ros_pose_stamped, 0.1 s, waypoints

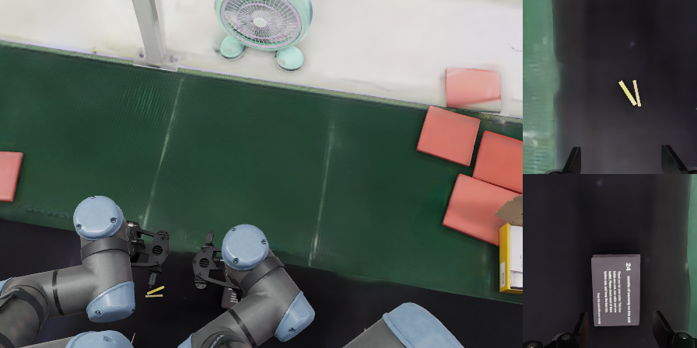R 399 -4 69, 0 0 -100, 100 2 0, 60. L 397 236 97, 0 0 -100, -100 -2 0, 71. Camera 89 -87 1393, 40 7 -91, 17 -98 0
right_pose: {position: {x: 0.3994, y: -0.0042, z: 0.0689}, orientation: {x: 0.700, y: 0.714, z: 0.000, w: 0.001}}
right_gripper: {position: 0.0599}
left_pose: {position: {x: 0.3967, y: 0.2364, z: 0.0974}, orientation: {x: 0.714, y: -0.701, z: -0.001, w: 0.000}}
left_gripper: {position: 0.0712}

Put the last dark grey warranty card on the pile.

right_pose: {position: {x: 0.3996, y: -0.0042, z: 0.0716}, orientation: {x: 0.699, y: 0.715, z: 0.002, w: 0.000}}
right_gripper: {position: 0.0598}
left_pose: {position: {x: 0.3972, y: 0.2366, z: 0.0980}, orientation: {x: 0.713, y: -0.701, z: 0.000, w: -0.002}}
left_gripper: {position: 0.0707}
